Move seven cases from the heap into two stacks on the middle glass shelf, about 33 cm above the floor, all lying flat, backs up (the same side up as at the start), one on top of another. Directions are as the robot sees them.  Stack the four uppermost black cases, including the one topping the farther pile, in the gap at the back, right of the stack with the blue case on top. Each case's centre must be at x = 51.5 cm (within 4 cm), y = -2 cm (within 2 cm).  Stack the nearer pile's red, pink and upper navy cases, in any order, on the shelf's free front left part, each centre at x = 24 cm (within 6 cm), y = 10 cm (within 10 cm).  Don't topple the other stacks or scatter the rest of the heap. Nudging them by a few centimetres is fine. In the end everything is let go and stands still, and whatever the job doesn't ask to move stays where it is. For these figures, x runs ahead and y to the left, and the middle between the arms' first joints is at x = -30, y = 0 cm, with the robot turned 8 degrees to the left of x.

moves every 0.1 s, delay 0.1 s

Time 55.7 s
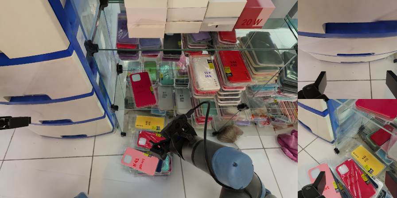C560 R510655299453574548571500570088 L398626303500589546600499503087

R495562470499481500500
R494563473500482499500
R493563473500481499500
R493559475500482499500
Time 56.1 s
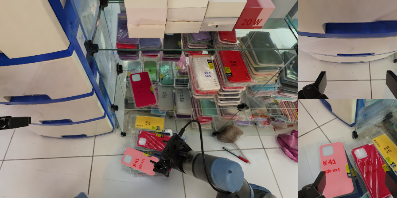C560 R508678288443575535553500585088 L398626303500589546600499503087

R494554477500484499500
R496539484500489499500
R497526490500492500500
R498510496500496500500
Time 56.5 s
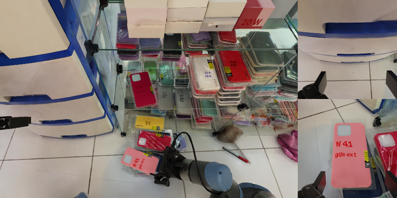C560 R506696281439575524536499593088 L398626303500589546600499503087

R500505498
hold
hold
hold
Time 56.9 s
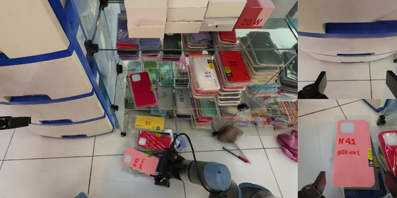C560 R505698280438575523534499594088 L398626303500589546600499503087

R495507501499501500500
R491514503499502500500
R486520504
R485520505500502500500
R487517504
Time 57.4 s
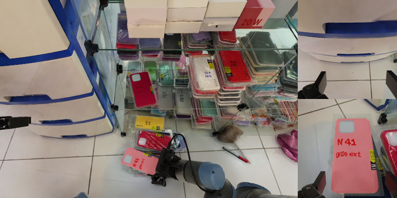C560 R502703281439575523535500593088 L398626303500589546600499503087

R489513504
R494506502
R497502501
R500499500500500501482
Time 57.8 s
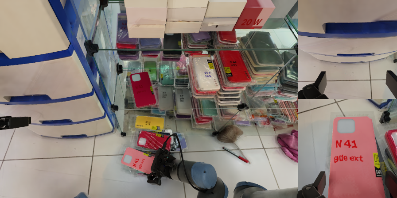C560 R499708282439576524536500593088 L398626303500589546600499503087

R500499500500500501482
R500499500500500500484
R500500500500500500491
R500500500500500500491
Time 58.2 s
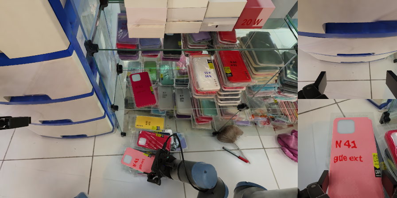C560 R499707282439575524536500593080 L398626303500589546600499503087

R499500500500500500491
hold
hold
R500492500
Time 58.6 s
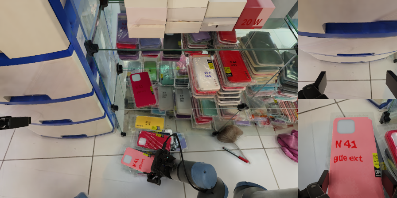C560 R499707282439575524536500593080 L398626303500589546600499503087

R500485500
R502465501501501501490
R504452502501503502490
R506435503501506503490
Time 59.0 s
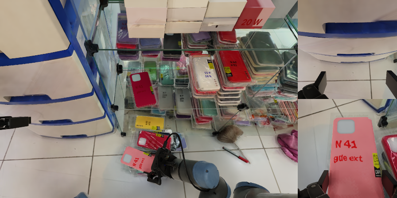C560 R499700283439575524537500593080 L398626303500589546600499503087

R507431503501507502490
R509427504501509501490
R511428505501510501490
R513429506500512501490
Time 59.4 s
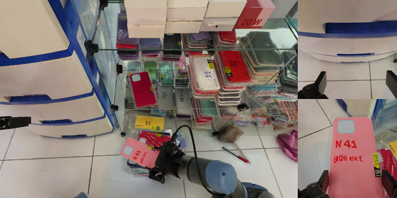C560 R502675284440574531546500589080 L398626303500589546600499503087

R514430508500512500490
R514432512500514500490
R514435516500516500490
R512447524500517500490
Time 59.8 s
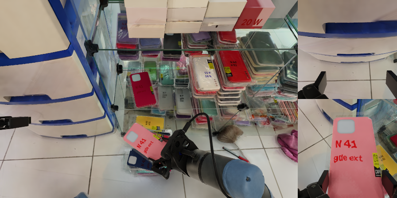C560 R507649287446574541560500580080 L398626303500589546600499503087

R509458531500517500490
R502477545500517500490
R496486554500517500490
R486497557500513499490
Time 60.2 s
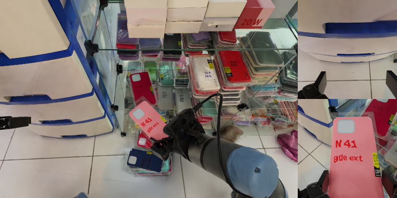C560 R510635300456573552576500565080 L398626303500589546600499503087

R480499554500509499490
R481502538499504499490
R486501525
R494500509
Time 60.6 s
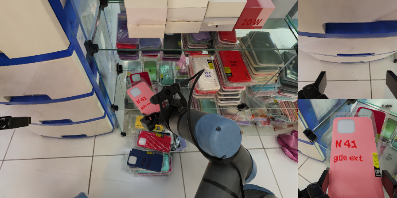C560 R504635318462574556583500556080 L398626303500589546600499503087

R497499504
R500499500
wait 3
R499500504501502500490
R497501507501505500490
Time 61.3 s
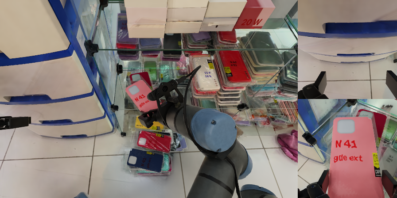C560 R503635320463574556583500556080 L398626303500589546600499503087

R493503517500511500490
R490504523500516500490
R488506529500519500490
R487506529500520500490
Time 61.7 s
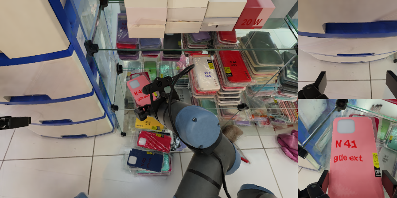C560 R501636326471574561590500543080 L398626303500589546600499503087

R489507526499517500490
R491507522500515500490
R495510514500508500490
R497511509500504500490
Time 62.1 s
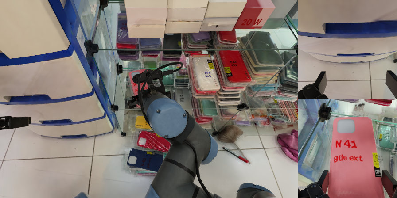C560 R498639335485574565597500523080 L398626303500589546600499503087

R499508503500501500514
R499504501500501500508
R500501500500500500508
hold
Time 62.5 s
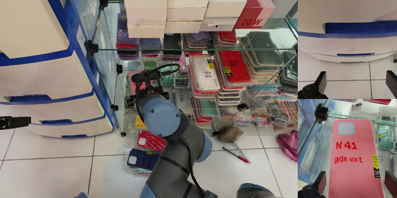C560 R497641337486574566598500521087 L398626303500589546600499503087

hold
hold
hold
R501496496 L504504500500503500500
R502491492 L509508499500506500500
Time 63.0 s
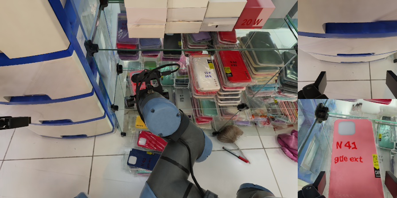C560 R497641337486574566598500521087 L398626303500589546600499503087

R505486484500496500500 L522519498501513500500
R507484480500492500500 L531526496502518500500
R511488473500483500500 L540535496502524500500
R514492469500477500500 L543538495502527500500
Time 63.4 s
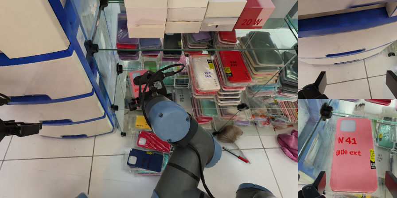C560 R499636331482574564596500528087 L406633302508588547599499485087

R516494469500476501500 L546540495502529500500
R515494471500479500500 L546540494502528500500
R520496471500488500500 L546540495501528500500
R526497470500495499500 L545540495501528499500
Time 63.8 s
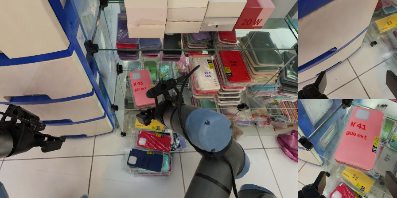C560 R504634320465574557585500553087 L422648300524587543587500451087

R541498469497503499500 L545540495501528499500
R552498470496507497500 L545540494502528499500
R562498476494511497500 L545540494502528499500
R563498483494513496500 L545540494501528498500
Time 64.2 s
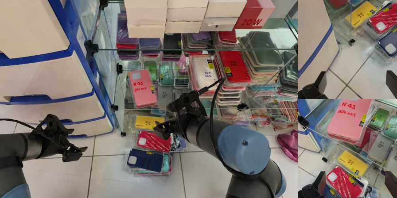C560 R519634308468577555587500550087 L439662297539586533564500423087

R565498490493515497500 L545540494501528498500
R565497492493515497500 L545540494501529499500
R566497493494516498500 L545540494501529499500
R566496492496516499500 L545541494500528498500
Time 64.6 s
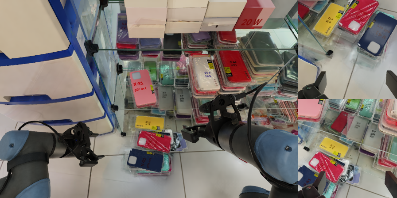C560 R543634303482583553594500533087 L455677294550585518532500405087

R559496489500515501500 L545541493500528498500
R553496487504513501500 L544541493500528498500
R536498488504508501500 L541537494500526499500
R524499492504505500500 L537534495500524499500
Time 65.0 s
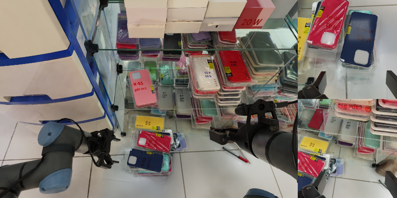C560 R564632299491583555599500515087 L472692291555584498497500400087

R510500496 L527523497500517499500
R504500498 L518516497500511499500
L507506499500504499500
L503502500
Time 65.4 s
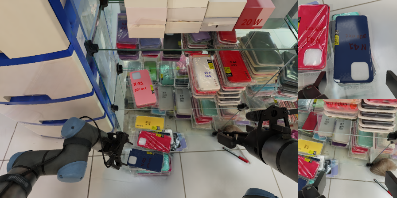C560 R568632297493581558599499512087 L481701290554583487477500403087

hold
hold
hold
L500505501
L499510501
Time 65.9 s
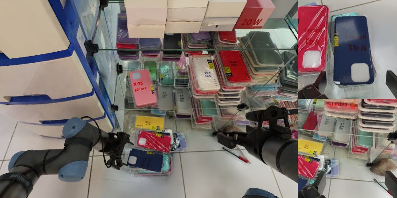C560 R568632297493581558599499512087 L481701290555583487476500403087

L500519501500499501500
L501523501
L504523499
L506518498
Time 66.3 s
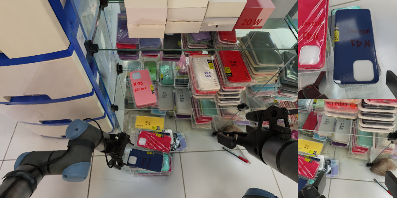C560 R568632297493581558599499512087 L481707291554583487477500403087

L507513497
L506510498
L504505498
L502502499
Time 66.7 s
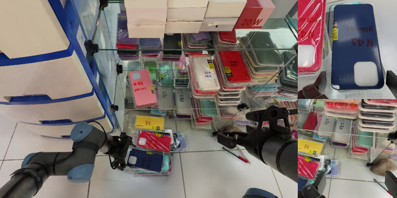C560 R568632297493581558599499512087 L483712290554583487477500403087

L501500499500499500482
L500500499500499500482
L500500499500499500483
L500500499500500500491
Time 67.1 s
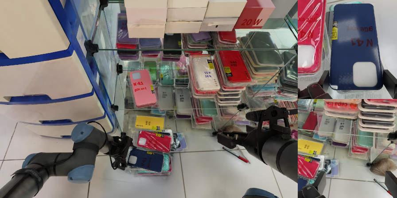C560 R568632297493581558599499512087 L483712290554583488478500403080

L500500499500500500491
L500500499500500500491
L500492500
L500485500
L501463502500498499490
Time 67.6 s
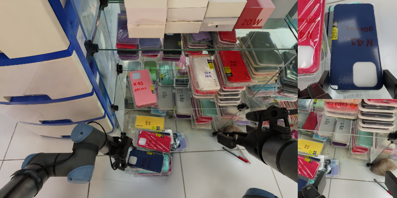C560 R568632297493581558599499512087 L483711289554583487478500403080

L502449503500495498490
L503432505500492498490
L503429504500491499490
L504425505500489500490
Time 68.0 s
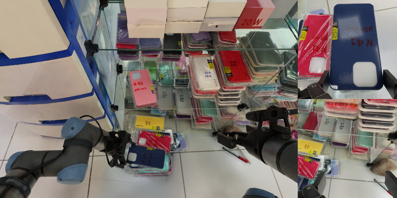C560 R568632297493581558599499512087 L484692290556582491484500401080

L505426505500487500490
L507427506500484499490
L507429507500483499490
L508433509500479500490
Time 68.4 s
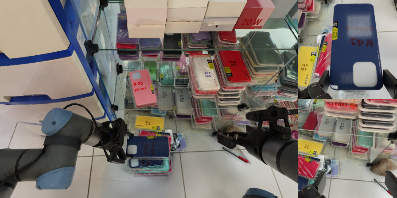C560 R568632297493581558599499512087 L486664292558582501502499400080

L508436510500476500490
L508444512501470500490
L508449513501466500490
L509462518500461501490
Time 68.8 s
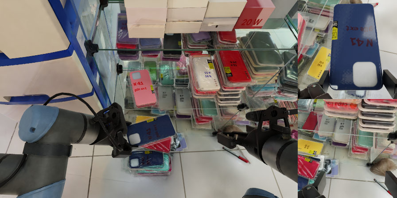C560 R568632297493581558599499512087 L489642296554582520535500406080

L509470522499459501490
L508485528499458501490
L508492531499458501490
L510500526500458501490
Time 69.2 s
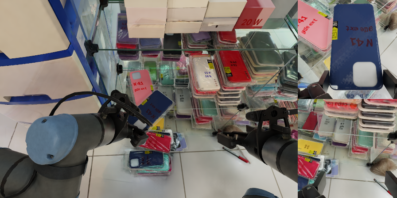C560 R568632297493581558599499512087 L493632304536583543577500436080

L512501518500458500490
L512502517501466500490
L511501521501475499490
L508501522501487500490
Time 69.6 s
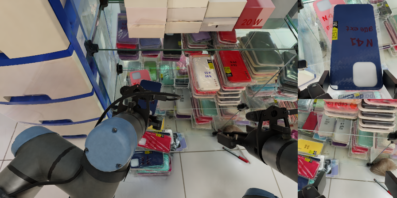C560 R568632297493581558599499512087 L497633312511583555598500480080

L506500520500493500490
L502499513
L501499506
hold
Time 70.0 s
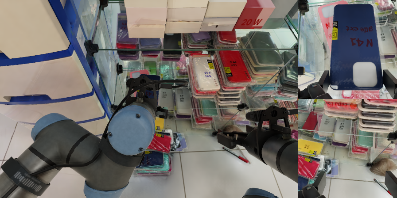C560 R568632297493581558599499512087 L499633318506583556599500489080

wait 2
L499501505501496500490
L499502510501493500490
L498505521500487500490
L498506528500482500490
